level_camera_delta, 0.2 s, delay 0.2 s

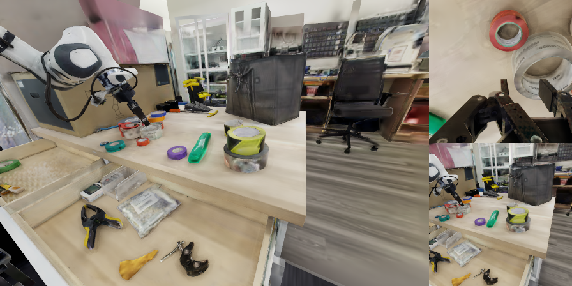R -310 193 631, 29 94 18, -54 1 84, 42. Camera 281, -3 44 90, 100 7 0

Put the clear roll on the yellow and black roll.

R513549512500500500501
